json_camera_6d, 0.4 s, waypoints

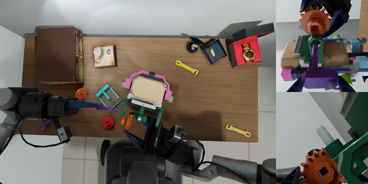R -24 99 600, -77 -53 -36, 26 -77 58, 60. L -134 43 614, 100 2 -5, 5 4 100, 41. Camera 858, -4 -6 -100
{"right": {"position": [-0.024, 0.099, 0.600], "rotation": [0.585, -0.358, -0.727, 0.255, -0.770, 0.584], "gripper": 0.060}, "left": {"position": [-0.134, 0.043, 0.614], "rotation": [-0.025, 0.999, -0.042, 0.047, 0.043, 0.998], "gripper": 0.041}}

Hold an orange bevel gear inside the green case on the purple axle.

{"right": {"position": [-0.022, 0.093, 0.601], "rotation": [0.584, -0.359, -0.728, 0.257, -0.769, 0.585], "gripper": 0.046}, "left": {"position": [-0.133, 0.042, 0.614], "rotation": [-0.025, 0.999, -0.039, 0.048, 0.040, 0.998], "gripper": 0.028}}
